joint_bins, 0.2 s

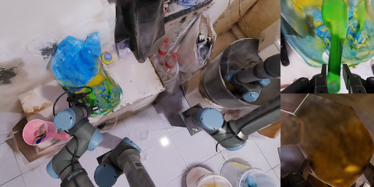R joints -160 -131 -130 -23 90 130, 9 -698 40, -8 24 -97, 36 91 19, 84. L joints -70 -62 -139 -60 81 28, 346 248 377, 20 -10 -98, -16 -99 7, 28. Camera 152 34 1224, 17 -9 -98, -46 -89 0

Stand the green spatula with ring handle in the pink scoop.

127 125 131 127 127 133 255 145 114 161 81 139 134 0
